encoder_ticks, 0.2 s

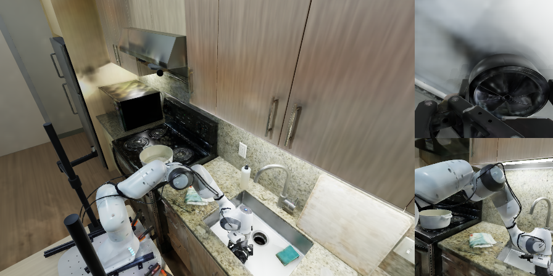R joints -8 64 -28 -93 24 145 99, 492 -389 -145, -19 -14 -97, 62 -78 -1, 88. Camera -61 -755 1108, 54 64 -54, 77 -64 0
1957,2779,1733,989,2316,3700,3175,88

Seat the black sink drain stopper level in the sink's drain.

1936,2767,1751,968,2329,3731,3137,88
